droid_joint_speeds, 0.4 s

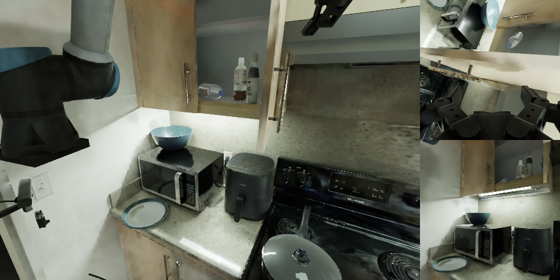R joints -283 -62 70 -52 -47 -237, 176 -583 906, 79 35 -51, 46 21 86, 85. Camera -307 -546 789, 90 30 -32, 32 -95 0

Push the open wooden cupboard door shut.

[0.08, -0.01, 0.02, -0.02, 0.03, 0.05, 0.00]
